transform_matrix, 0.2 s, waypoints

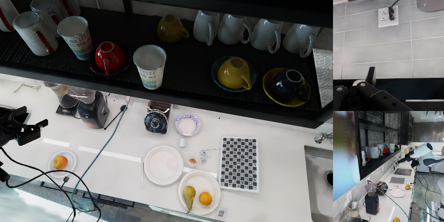R 510 55 608, 82 -22 -53, 26 96 1, 88. Camera 321 -417 1199, 46 13 -88, 25 -97 -1
matrix: -0.513 0.262 0.818 0.510 0.147 0.965 -0.217 0.055 -0.846 0.009 -0.533 0.608; gripper: 0.088

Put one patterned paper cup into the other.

matrix: -0.486 0.253 0.837 0.523 0.130 0.968 -0.217 0.037 -0.865 0.003 -0.503 0.656
